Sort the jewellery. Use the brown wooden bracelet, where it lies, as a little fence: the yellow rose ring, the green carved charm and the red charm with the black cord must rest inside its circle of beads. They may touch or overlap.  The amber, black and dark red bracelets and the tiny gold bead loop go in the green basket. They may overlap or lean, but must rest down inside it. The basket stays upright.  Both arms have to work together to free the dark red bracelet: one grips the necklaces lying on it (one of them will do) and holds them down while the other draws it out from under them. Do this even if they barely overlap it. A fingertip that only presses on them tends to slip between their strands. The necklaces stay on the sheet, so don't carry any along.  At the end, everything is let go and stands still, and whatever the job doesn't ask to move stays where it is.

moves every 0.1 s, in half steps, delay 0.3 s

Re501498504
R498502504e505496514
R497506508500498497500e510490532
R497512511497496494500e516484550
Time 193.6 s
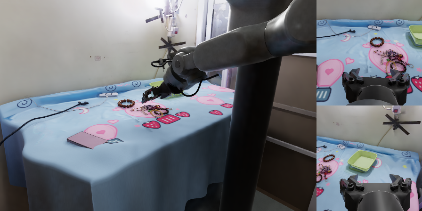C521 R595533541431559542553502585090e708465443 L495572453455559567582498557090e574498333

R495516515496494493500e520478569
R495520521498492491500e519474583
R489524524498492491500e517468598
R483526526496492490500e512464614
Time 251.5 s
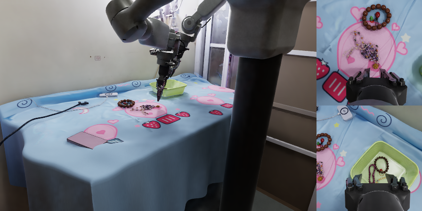C521 R520574560467594504530506595075e612438553 L504589503482598504521500598028e481498418

R526496511 L492500500
R521498508e506482497 L496502498
R520498507e503480497
R521496508 Le482466519
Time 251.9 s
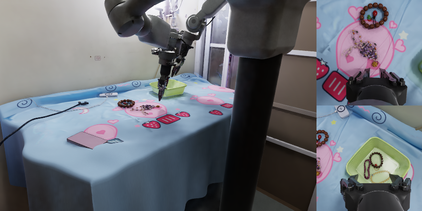C521 R526572563468594504530506595088e616435553 L505589503481598504523500597028e479494421

R515496505 Le481462520
R515498508 L492498500
R515498508
R515498505
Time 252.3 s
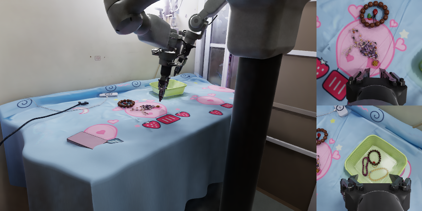C521 R530572564468595504530506595088e618432553 L505589503482598504523500597028e478493421

R513500505e499488499 Le486470518
R507502502e494490497 Le488472516
R504502502 L496498501
R500500500
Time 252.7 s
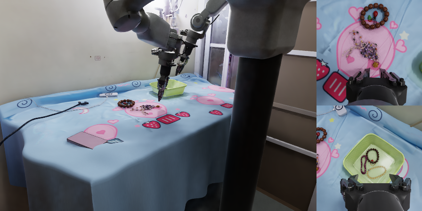C521 R532571564467594504531506595088e620431553 L505589503482598504523500597028e477491422

L504500499
L503500500
hold
hold
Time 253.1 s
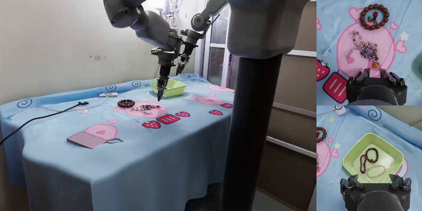C521 R533571565468594504531506595088e619430553 L504589503481598504523501597028e476488424

hold
hold
L497516503
L494530505500504500500
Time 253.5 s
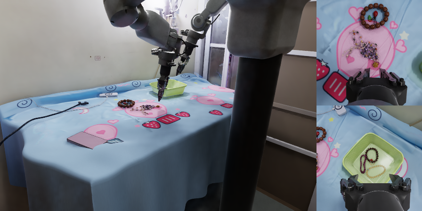C521 R533571565468595505530506595088e619430553 L505589503481598504523500597028e476488424

L490538501497506500500
L489538500497506500500
L490532501
L492528500500502500500
L494518500
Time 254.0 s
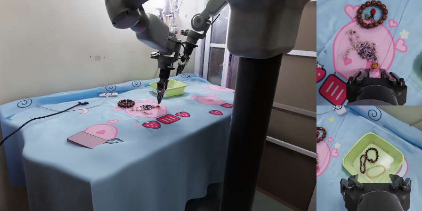C521 R533571565468595505530506595088e619430553 L504594504482598505526500597028e477489425

L496512498
L499508499499502501494
L499508499499502501494e498494507
L499506496500500500488
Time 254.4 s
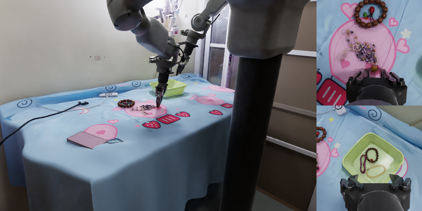C521 R533571565468595505530506595088e619430553 L503598505482598505527500596028e478490426

L496506493500500500488
L498506491497500500489
L498504491497500500491
L499504493499500501492
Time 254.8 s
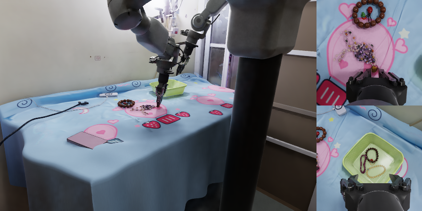C521 R533571565468595505530506595088e619430553 L503598506482598506528499596018e478490427

L499504493499500501495
L497504494497500500495
L497494494499500499504
L497482494
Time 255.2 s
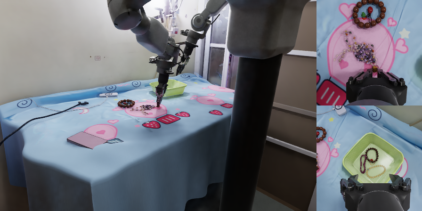C521 R533571565468595505530506595088e619430553 L503599506482598506528500596015e478490426

L499466499
L504452510
L504464513
L501482513
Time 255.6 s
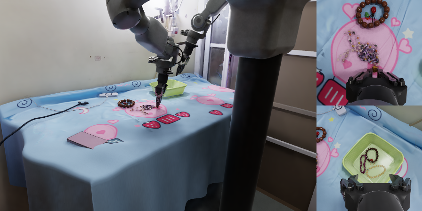C521 R533571565468595505530506595088e619430553 L502597503482598504528502596015e477489426

L500494508
L501494507
L501494507
L500494508
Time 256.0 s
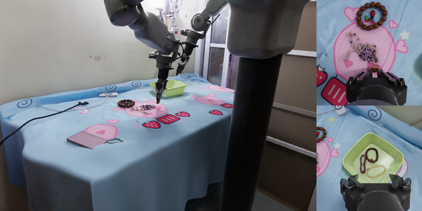C521 R533571565468595505530506595088e619430553 L503593504482598504528501596015e476487425

L501494507
L500496506
L501498504
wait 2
L484480506
L467462508
L443464515501506501500
L434480517500512503500
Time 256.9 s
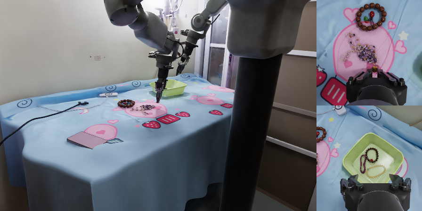C521 R533571565468595505530506595088e619430553 L502592504482598505528501596015e475486425

L428496517499512501500
L424500515499512501500
L420504514499512501500
L421504515500512503500
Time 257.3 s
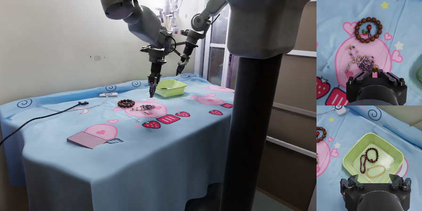C521 R533571565468595505530506595088e619430553 L493586508483598506535500594015e473482424

L420504514500512503500e500500497
L422504512499512501500e501504499
L427514512500510500500
L430522513499512501500
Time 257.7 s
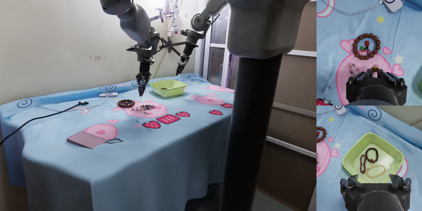C521 R533571565468595505530506595088e619430553 L479586512483598508544500590015e471479425

L454540507499508501500
L472554502
L490554493
L498542491
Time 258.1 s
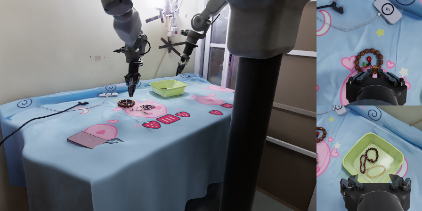C521 R533571565468595505530506595088e619430553 L466589516484598510552500585015e472480426

L497522494499498501514
L497510494499500501508
L499504496499500501505
L499504496
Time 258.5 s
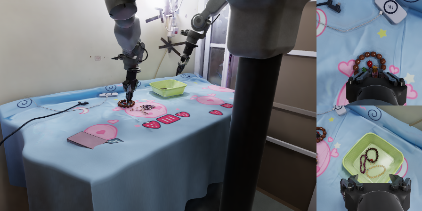C521 R533571565468595505530506595088e619430553 L464597516484598510552500585016e475483429

L499504496
L497504497
L497488497
L500472497
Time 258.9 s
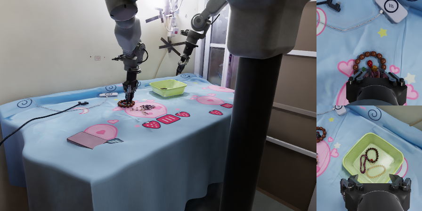C521 R533571565468595505530506595088e619430553 L464597516484598510552500586023e475483429

L501452501
L500440503
L507438496501500499540
L513440488501500499540
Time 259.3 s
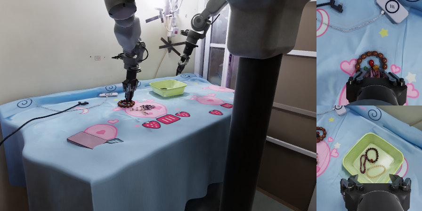C521 R533571565468595505530506595088e619430553 L464595514483598509552502586023e474482428

L519450477501502499540
L525456471501502499537
L519474482501502499526
L511488498501502499514
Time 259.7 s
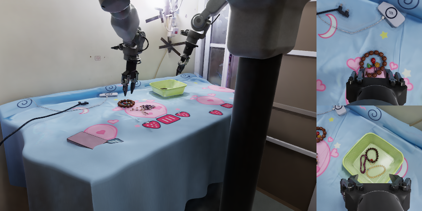C521 R533571565468595505530506595089e619430553 L465584512483598508551501586058e470477424

L503496503
hold
hold
hold
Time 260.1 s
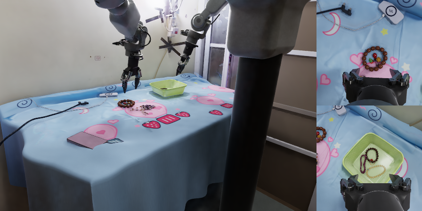C521 R533571565468595505530506595089e619430553 L468580509484598509552501585088e468475419

hold
hold
hold
hold
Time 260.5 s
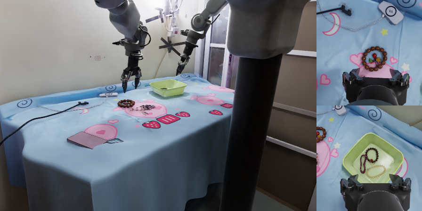C521 R533571565468595505530506595089e619430553 L468579509484598509552501585088e468475419

hold
hold
hold
hold
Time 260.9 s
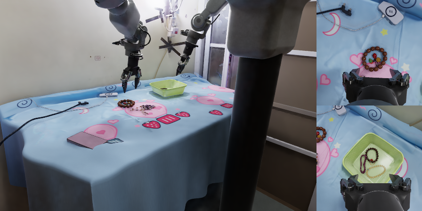C521 R533571565468595505530506595089e619430553 L467579509484598509552501585088e468475419

hold
hold
hold
hold
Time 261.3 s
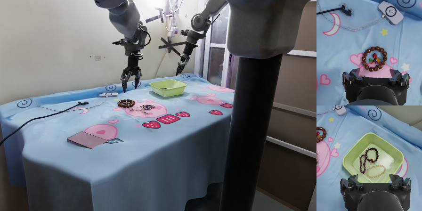C521 R533571565468595505530506595089e619430553 L467579509484598509552501585088e468475419

done
